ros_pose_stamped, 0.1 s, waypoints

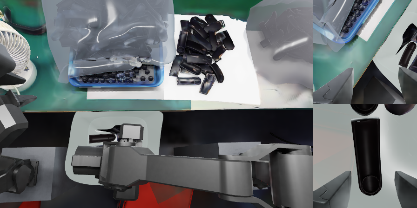R 29 28 -9, 0 -2 -100, 100 -9 0, 36. L 165 219 227, 25 -37 -90, -82 -57 1, 37. Camera 49 15 594, 23 -11 -97, -3 -99 10
right_pose: {position: {x: 0.0286, y: 0.0284, z: -0.0087}, orientation: {x: 0.737, y: 0.675, z: -0.008, w: 0.009}}
right_gripper: {position: 0.0365}
left_pose: {position: {x: 0.1653, y: 0.2186, z: 0.2268}, orientation: {x: 0.864, y: -0.449, z: 0.200, w: 0.110}}
left_gripper: {position: 0.0372}

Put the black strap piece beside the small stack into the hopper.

right_pose: {position: {x: 0.0457, y: 0.0098, z: 0.0402}, orientation: {x: 0.784, y: 0.621, z: -0.008, w: 0.008}}
right_gripper: {position: 0.0371}
left_pose: {position: {x: 0.1656, y: 0.2188, z: 0.2269}, orientation: {x: 0.865, y: -0.445, z: 0.203, w: 0.110}}
left_gripper: {position: 0.0378}
